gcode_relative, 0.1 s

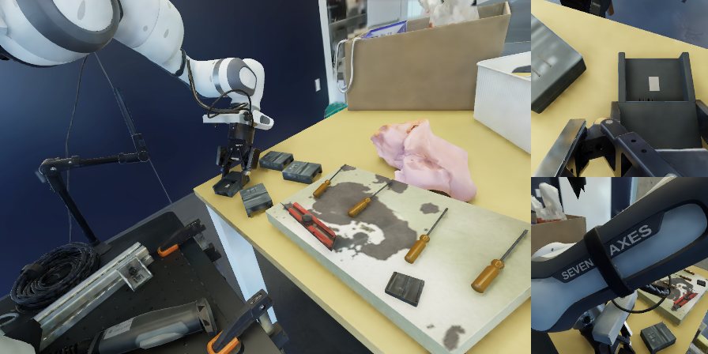R 510 274 18, -57 -25 -78, -40 92 0, 66. Camera 294 -361 377, 39 78 -49, 81 -55 -22

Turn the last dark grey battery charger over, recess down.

G91 G1 X-0.2 Y-0.3 Z8.4 A0.0 B0.0 C0.0 S26.4
